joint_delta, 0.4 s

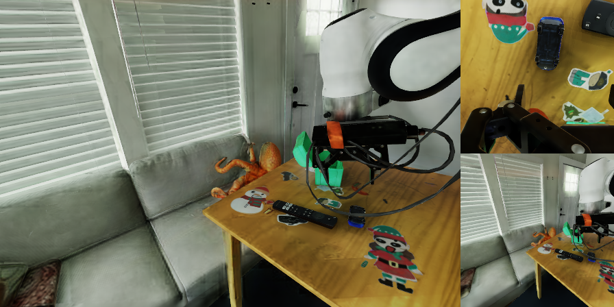R joints -94 8 103 -122 -17 114 87, 505 32 87, -8 -15 -99, 93 35 -12, 87. Camera 354 536 374, 68 -62 -38, -70 -71 -9

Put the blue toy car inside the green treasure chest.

R414625591408426562592499
